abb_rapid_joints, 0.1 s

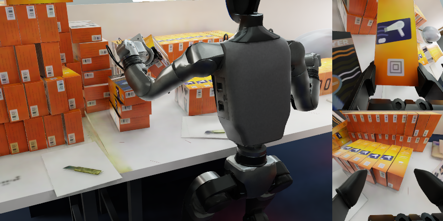R joints -3 -24 -62 -37 6 57 77, 229 -285 185, 90 33 -28, 33 -94 -6, 82. L joints -44 48 21 3 -99 83 20, 341 146 221, 65 -62 -44, -34 -76 56, 48. Camera -752 578 538, 84 -37 -40, -40 -92 0
T_ROB_R: MoveAbsJ [-2.8,-24.0,-61.6,-36.6,6.0,57.1,77.4], vmax, fine, tool0;
T_ROB_R: g_MoveTo 81.7;
T_ROB_L: MoveAbsJ [-43.8,47.7,21.5,2.9,-99.4,83.3,19.5], vmax, fine, tool0;
T_ROB_L: g_MoveTo 48.2;

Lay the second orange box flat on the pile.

T_ROB_R: g_MoveTo 81.8;
T_ROB_L: MoveAbsJ [-44.7,57.9,23.7,17.7,-91.3,88.4,-6.4], vmax, fine, tool0;
T_ROB_L: g_MoveTo 5.3;
